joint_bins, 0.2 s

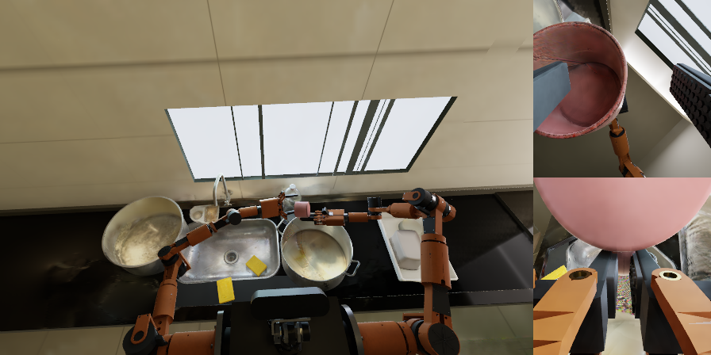R joints 10 70 -65 -73 63 -51 57, 532 -153 247, 22 93 -30, 89 -32 -33, 7. L joints 21 80 -15 -76 -111 19 -87, 580 -120 311, 25 -96 -16, 67 5 74, 71. Camera -63 39 1269, 65 -1 -76, -4 -100 -2

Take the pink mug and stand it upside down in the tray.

128 128 128 128 128 128 128 0 128 128 128 128 128 128 128 255
